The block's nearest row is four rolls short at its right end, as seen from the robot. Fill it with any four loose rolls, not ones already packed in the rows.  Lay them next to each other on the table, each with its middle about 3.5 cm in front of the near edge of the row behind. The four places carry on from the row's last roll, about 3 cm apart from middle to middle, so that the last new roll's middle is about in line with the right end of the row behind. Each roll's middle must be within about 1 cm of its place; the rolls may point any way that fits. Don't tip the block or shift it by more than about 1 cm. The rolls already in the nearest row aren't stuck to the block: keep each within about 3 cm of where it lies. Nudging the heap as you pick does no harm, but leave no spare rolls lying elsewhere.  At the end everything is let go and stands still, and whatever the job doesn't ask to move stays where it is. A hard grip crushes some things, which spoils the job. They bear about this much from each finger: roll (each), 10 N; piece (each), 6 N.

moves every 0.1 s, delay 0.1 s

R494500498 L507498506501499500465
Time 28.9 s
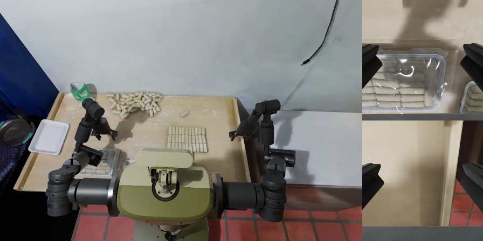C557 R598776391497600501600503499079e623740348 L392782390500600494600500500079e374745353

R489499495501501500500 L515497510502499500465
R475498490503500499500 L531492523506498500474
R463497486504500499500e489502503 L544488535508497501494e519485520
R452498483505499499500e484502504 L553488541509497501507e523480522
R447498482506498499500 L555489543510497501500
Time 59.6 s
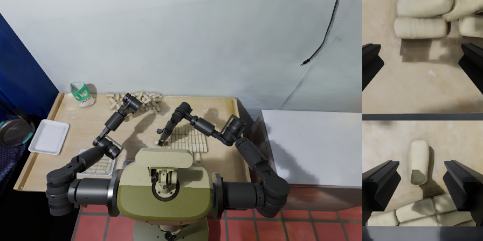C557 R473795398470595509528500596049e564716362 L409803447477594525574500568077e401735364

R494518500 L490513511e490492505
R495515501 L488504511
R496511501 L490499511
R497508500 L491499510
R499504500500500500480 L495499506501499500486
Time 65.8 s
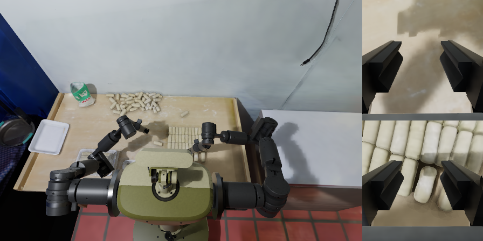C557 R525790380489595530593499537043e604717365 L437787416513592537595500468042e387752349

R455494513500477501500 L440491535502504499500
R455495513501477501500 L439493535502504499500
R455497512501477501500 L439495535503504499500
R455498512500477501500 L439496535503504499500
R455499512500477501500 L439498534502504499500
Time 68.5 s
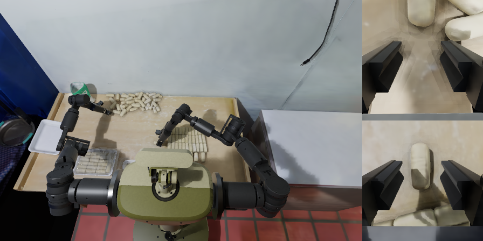C557 R470797398466594508522499597043e564716362 L371803463523588541587500452042e360729357

R496512500 L508499514
R497510500 L509499514
R498507501 L510499515
R498505500 L508499514
R498505500 L507498512
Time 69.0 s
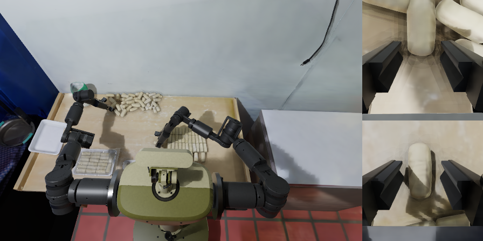C557 R469802398466594508523499597043e562717361 L375804470523588541587500452042e366721365

R499503500500499500483 L505498507500500500487
R500501500500499500483 L502498503500500500487
R500500500500500500487 L500499501500500499490
hold
Le499504498
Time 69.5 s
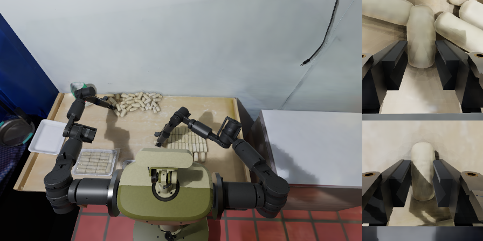C557 R468803398466594508521499598024e561718360 L376803472524588541587499451030e370715368

Le499505498
Le499504498
Le499504498
Le499505498
Le499505498
Le498505498
Le498505498
Le498505498
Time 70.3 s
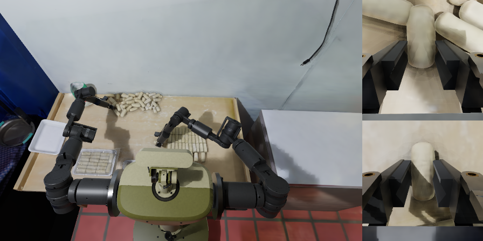C557 R468803398466594508521499598024e561718360 L376803472524588541587499451030e370715368

Le498505498
Le499505498
Le499505498
Le498505498
Le498505498
Le499505498
Le499505498
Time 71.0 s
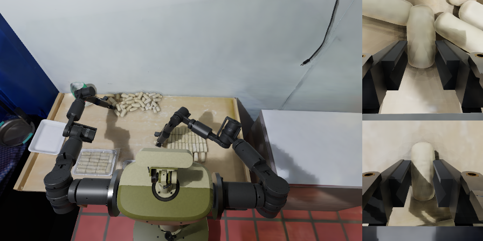C557 R468803398466594508521499598024e561718360 L376803472524588541587499451030e370715368

Le498505498
R500500500500500500514 Le499505498
R500500500500500500514 Le499505498
R500500500500500500510 Le499505498
Le499505498
